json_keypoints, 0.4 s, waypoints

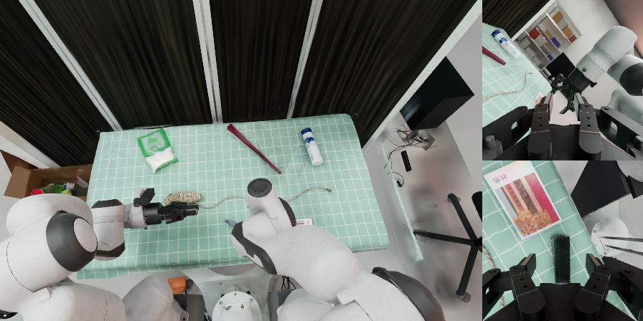R 267 -134 95, -17 -12 -98, -90 42 10, 67. L 329 123 190, 6 -100 1, -64 -3 77, 30. Camera 51 -33 1179, 42 -2 -91, -4 -100 0
{"right": {"points": [287.3, -118.8, 212.9, 306.5, -152.0, 91.2, 228.4, -115.3, 99.8]}, "left": {"points": [321.9, 242.8, 188.9, 313.0, 122.2, 209.4, 345.0, 123.7, 170.8]}}

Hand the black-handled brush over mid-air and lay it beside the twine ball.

{"right": {"points": [271.8, -107.1, 210.4, 301.3, -145.3, 92.3, 223.8, -106.4, 92.2]}, "left": {"points": [321.9, 242.8, 189.2, 313.0, 122.2, 209.4, 345.0, 123.8, 170.7]}}
